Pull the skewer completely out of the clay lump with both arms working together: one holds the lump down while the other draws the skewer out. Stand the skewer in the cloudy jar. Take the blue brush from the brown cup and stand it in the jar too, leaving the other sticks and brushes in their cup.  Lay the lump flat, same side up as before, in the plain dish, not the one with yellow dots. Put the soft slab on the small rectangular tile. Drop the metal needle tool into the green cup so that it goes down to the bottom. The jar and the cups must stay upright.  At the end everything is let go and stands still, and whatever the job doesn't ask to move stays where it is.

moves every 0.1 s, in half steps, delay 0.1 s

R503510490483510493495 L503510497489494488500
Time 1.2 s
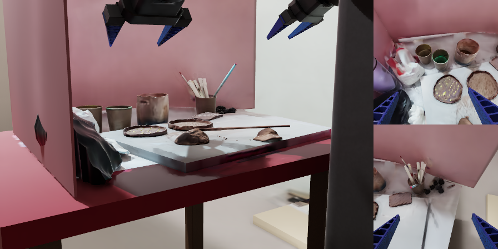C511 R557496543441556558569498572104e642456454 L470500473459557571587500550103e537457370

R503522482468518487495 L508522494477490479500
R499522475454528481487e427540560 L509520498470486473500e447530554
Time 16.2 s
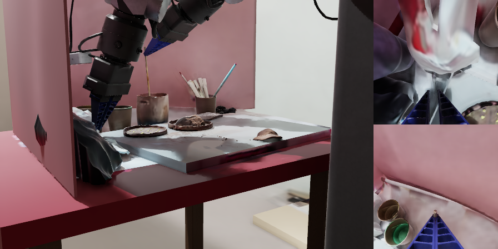C511 R469508538426557535549511586002e582441515 L448545477464593509540506591014e479446415

R502520499
R501508496
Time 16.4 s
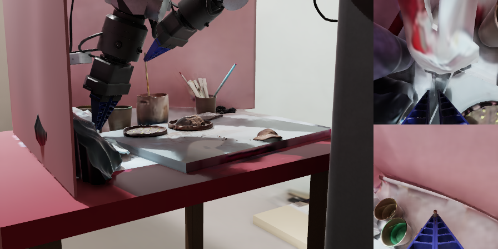C511 R469511538426557535549511586002e581442513 L448545477464593510540506591014e479446415

R501500496498500499528
R504500495498500499528
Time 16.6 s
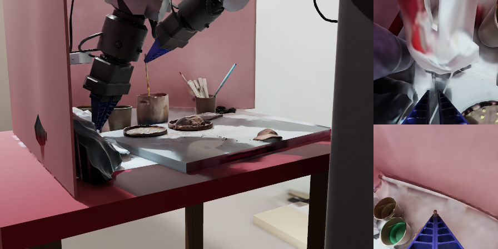C511 R469511538426557535550511586006e581442513 L448545477464593510540506592014e479446415

R502498494500500500520
R500500494
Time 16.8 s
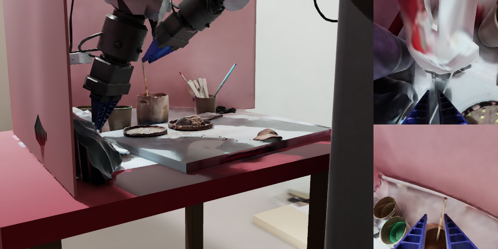C511 R469511538426557535550511586028e581442513 L448545477464593510540506592014e479446415

R499502496
R497500495
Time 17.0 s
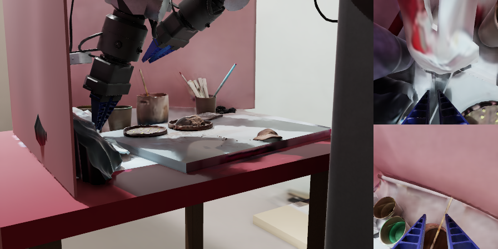C511 R469511538426557536550511586029e581442513 L448545477464593510540506592014e479446415

R499500496
hold
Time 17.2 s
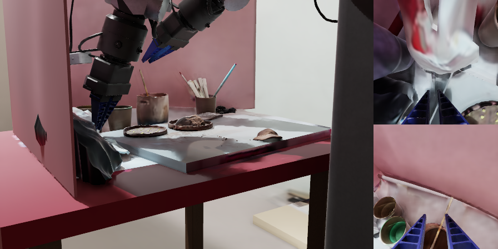C511 R469511537426557535550511586029e582442513 L448545477464593510540506592014e479446415

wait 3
R517486490 L491514504
R537472481 L479526507
R552466479 L476534504
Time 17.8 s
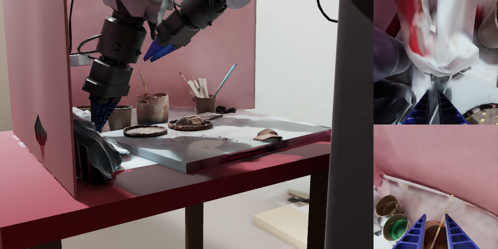C511 R472509536426557536550511586029e584442515 L447546478464593510540506591014e480447417

R558466479 L479538500
R577484493504502501500 L488528499
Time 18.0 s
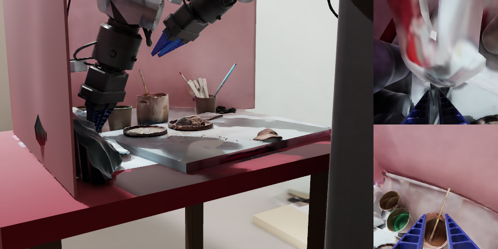C511 R478506534426557536550511586029e591443518 L444550479464593510540506591014e481447420

R591498501508504502500 L491516495
R602512506506506502500 L494506498
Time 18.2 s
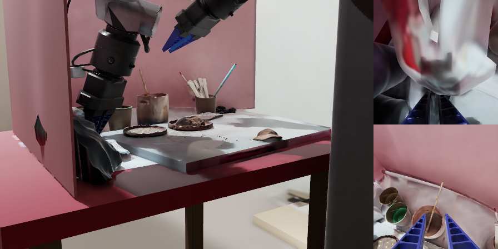C511 R483504534426556537550510586029e596443519 L444552479464593510540506592014e483448422

R601512510506506502500 L499502498
R602514512508506502500e601518481 L501502496499500502486
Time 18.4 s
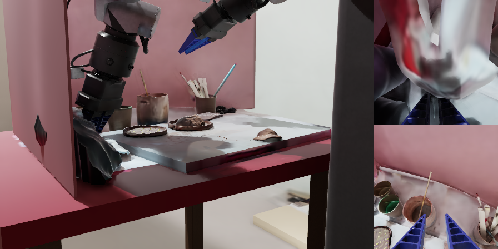C511 R496506536427554541553508585029e609446519 L443553479464593510540506592014e483448423

R602514512508506502500e601514473 L501502496499500502486
R605516511506506502500 L501502496498500499494
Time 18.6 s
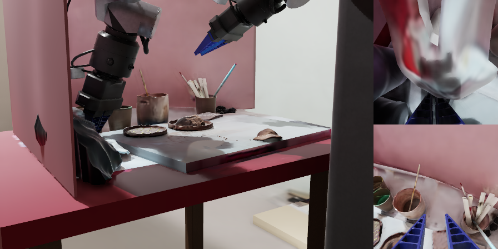C511 R506507537427552544555505584029e618447518 L443553479463592510540506592006e483448423

R602512512506506502500 L499502496498500499494
R602514512508504500495 L510488493500500500494
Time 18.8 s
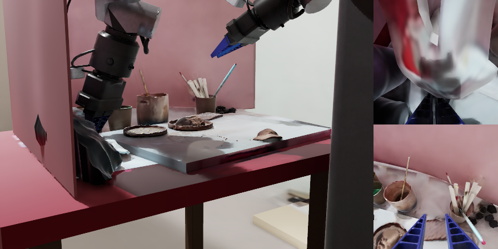C511 R517508539428551547556504582029e628447515 L443553479463593510540506592006e483448423

R601514512508504500495 L522476488
R574518517506506502500e562496464 L521442498
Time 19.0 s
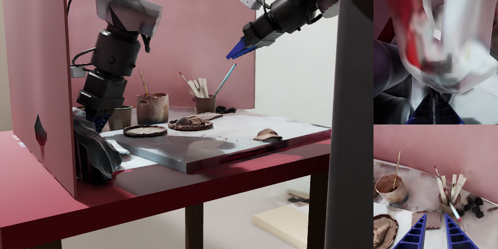C511 R527509540428549550558501582026e637446513 L444551478463593509539507592006e482447420

R548520520e536502469 L514414508
R512522524 L507422533517514515494
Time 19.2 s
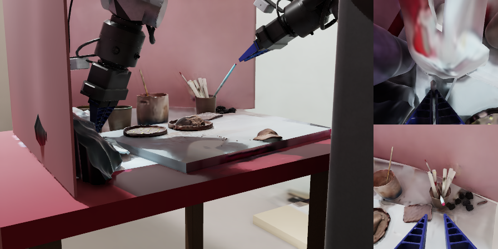C511 R534511542429547551559501581025e642445510 L446545477463593508539507592006e479446416

R486524527 L509444548529526529494
R479510517 L525468551535534537494e520526437
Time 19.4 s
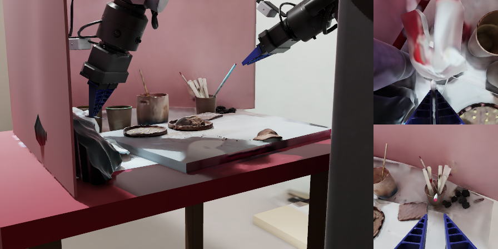C511 R535513544429547552559501580025e643446509 L446537481456588518544504590006e477445411

R493502509 L521472558539536540494e535534443
L527480558539536538494
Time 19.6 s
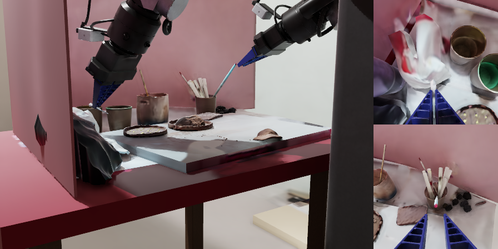C511 R533514545429547552559501580025e641447509 L447533487447577536555499583006e479448405

L522478560539536540494
L518486553537532540494
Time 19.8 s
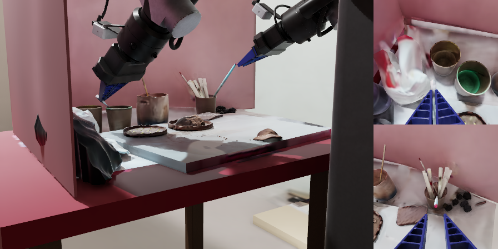C511 R533514545429547552559501580025e641447509 L449529495442561554566496575006e483451401

L511498526521518522494
L504498522517516521494
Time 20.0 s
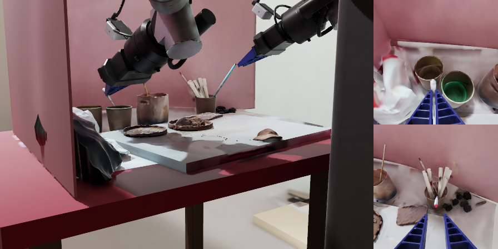C511 R533514545429547552559501580025e641447509 L451528500442547566574496568006e488455400

L503490528517516519494
L510506532511512513494
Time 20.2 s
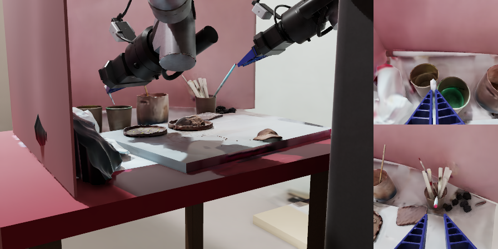C511 R533514545429547552559501580025e641447509 L451526502442539571577497564006e490456400

L505504547511510513494
L509508557506508508494
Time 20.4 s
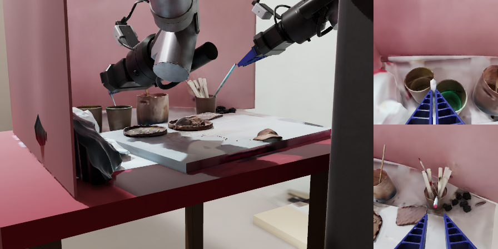C511 R533514545429547552559501580025e641447509 L452527506444531577580498560006e493458403

L501514548
L498506529
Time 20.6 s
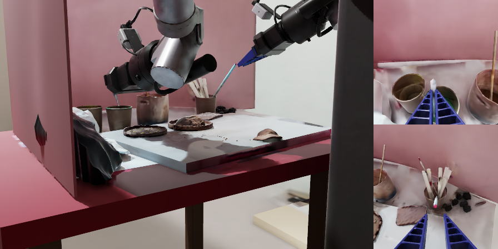C511 R533514545429547552559500580025e641447509 L453528512445529578582499558006e495458409

L499500510
hold
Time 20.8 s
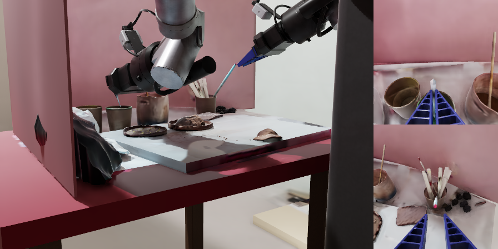C511 R533514545429547552559500580025e641447509 L453528514445529578582499558006e495458412

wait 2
R487510509500498500500 L499508502
R474520518501496498500 L499514502
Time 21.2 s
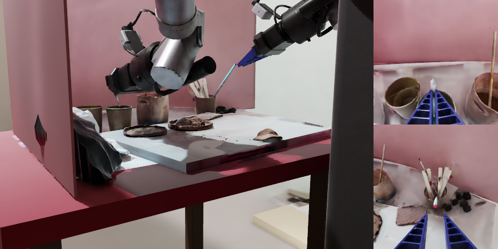C511 R532515546429547552559500581025e640447509 L453529514445529578582499558006e496458413

R466524524 L501510502
R464524525
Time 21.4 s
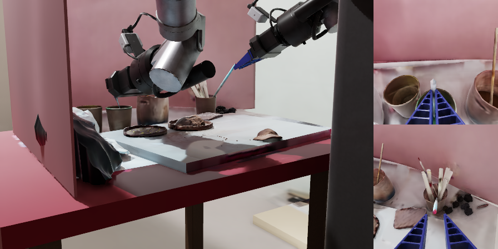C511 R529517548429548551558500581025e637448510 L453530514445529578582500558006e496459414

R469520520
R477516516 L501498504
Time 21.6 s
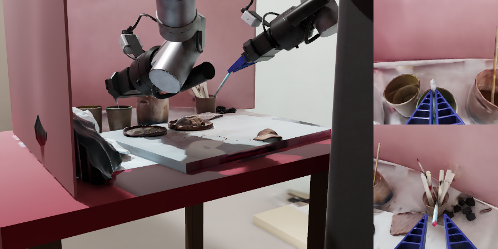C511 R526519551428548551558500582025e633449511 L453530514445529578582500558006e496459414

R488510507499500502475 L501498504500500500521
R496504501499500502475 L501498502500500500521
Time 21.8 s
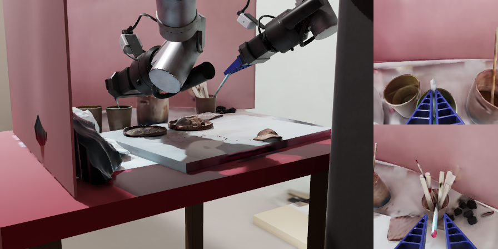C511 R524520552428548551558500582018e631450511 L453530514445529578582500558008e496459414

R500500500500500500488 L500498500500500500516
hold
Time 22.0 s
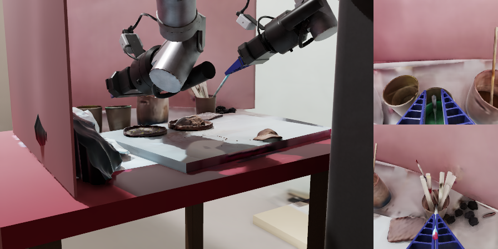C511 R524520552428547551558500582004e630450511 L453530515445529578582500557025e496458415

hold
hold
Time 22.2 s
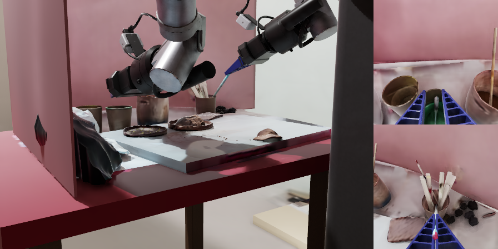C511 R524520552428547551558500582004e630450511 L453530515445529578582500557026e496458414

hold
R511484491 L512490480
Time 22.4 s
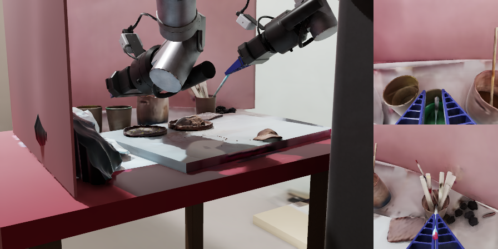C511 R524520552428547551558500582004e630450511 L453530514445529578582500558026e496458414

R521468483 L525478462
R530450475 L534468445
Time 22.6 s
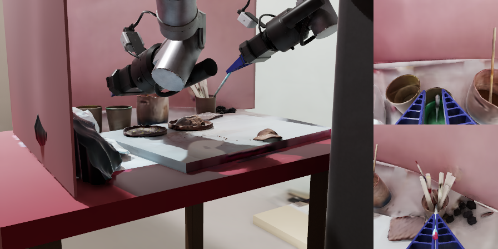C511 R525518551428547551558500581004e632449511 L454529512445529578582501558026e495459410

R533440470 L538460440501500496500
R540428463 L532452424489500488500
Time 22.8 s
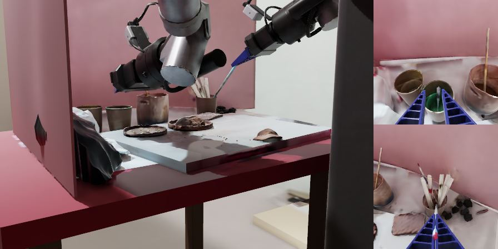C511 R529513549429547551558499581004e637446513 L458525506445530578582501558026e494458401

R544422461e561464497 L527446414476500481500
R516430457498500499497e532480497 L520434414477500479500
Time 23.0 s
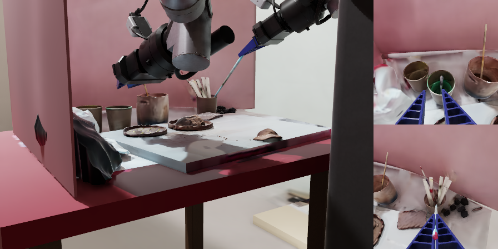C511 R533506546429548551558499581004e642442513 L460522496446538575581501558026e490455391

R489442457497500497497 L524434417479502479500
R438458449496500493497 L518448437483502485500
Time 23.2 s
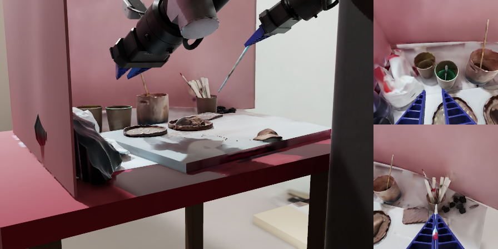C511 R535500542430549551559499581004e644441513 L461516487449549571581501559026e484448382

R403474445497500489497 L514462456488502490500e476458466
R382476441494498490497 L510482480493500494500e495484482
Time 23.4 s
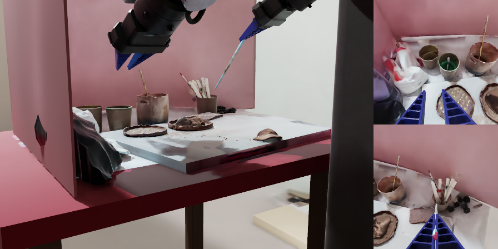C511 R532497539432552552559498580004e641442514 L462512482451554568581500558026e480442378

R386482449495500488497 L504492495
R384486455496500493497e368540469
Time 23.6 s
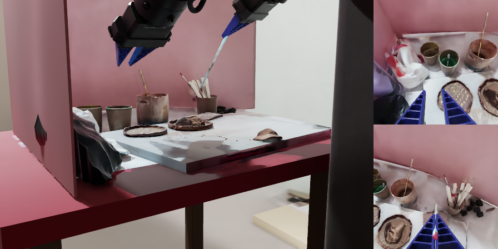C511 R517495531434557550559497581004e624449514 L463510479452558567581500558026e479440375

R383492456e375530458
R390498463497502497497
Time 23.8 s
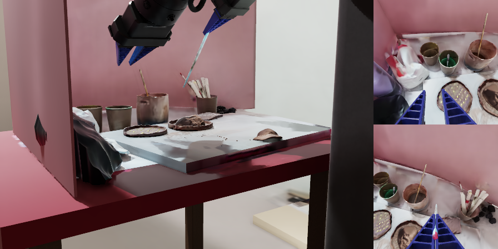C511 R505494526435559549558497581004e610452511 L463509479452558567581500558026e479440375

R390494464497500495497
R416496472
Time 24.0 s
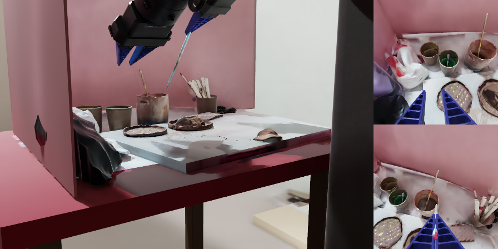C511 R493493521436560548558497581004e598453508 L464509479453558567581500558026e479440375

R442498486499502498497
R472502496
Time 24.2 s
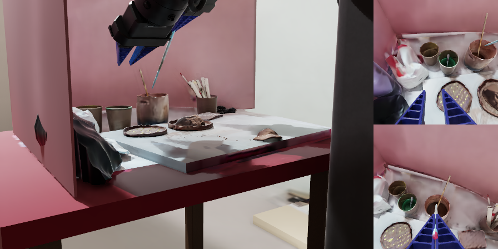C511 R485493518437561547558497581004e590452505 L464509479453558567581500558026e480440375

R490498499e486490504
Re497494510
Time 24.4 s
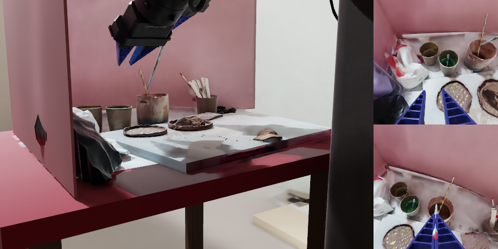C511 R483493518437562548558497581004e587452504 L464509479453558567581500558026e480440376

hold
hold
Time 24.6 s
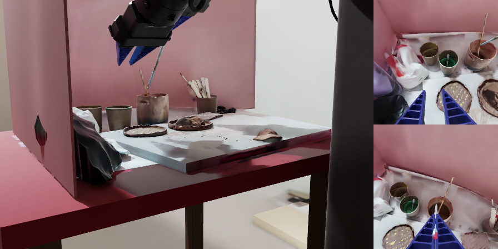C511 R483493518437562548559497581004e587451505 L464509479453558567581500558026e480440376

hold
R498526501
R495552505
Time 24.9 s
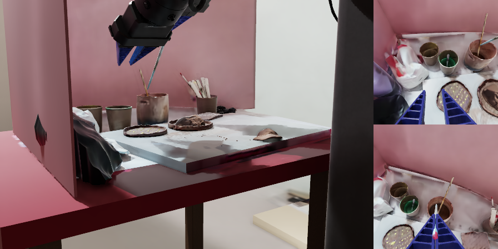C511 R483493518437561548559497581004e587451505 L464509479453558567581500558026e480440376

R496576505502500501497
R494584507
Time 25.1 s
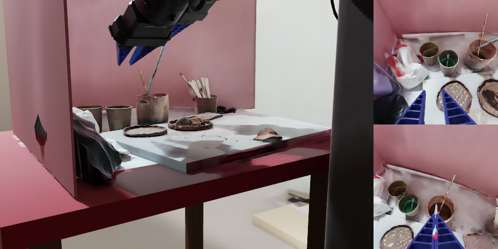C511 R482499519437561548559498581004e587452504 L464509479453558567581500558026e480440376

R497580503e492500491
R498566506502500499497e488496497
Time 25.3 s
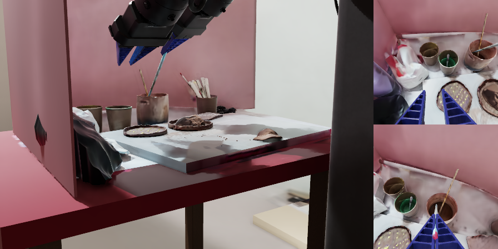C511 R481508519437561548559498581004e587453502 L464509479453558567581500558026e480440376

R496544505506498502497
R499534504
